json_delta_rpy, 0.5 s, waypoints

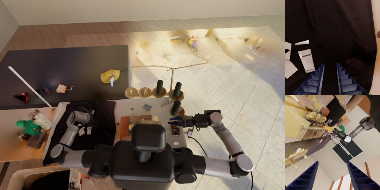R 274 -175 363, 5 92 -38, -70 30 65, 63. L 334 431 80, 21 -9 -97, -2 -100 9, 30. Camera -164 -14 1313, 56 3 -83, 4 -100 -1

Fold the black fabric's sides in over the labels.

{"right": {"position": {"x": 0.0, "y": 0.0, "z": -0.1}, "rotation": {"roll": 0.0, "pitch": 0.0, "yaw": -0.1}}, "left": {"position": {"x": -8.4, "y": -126.1, "z": -3.3}, "rotation": {"roll": -7.0, "pitch": 9.6, "yaw": 3.1}}}
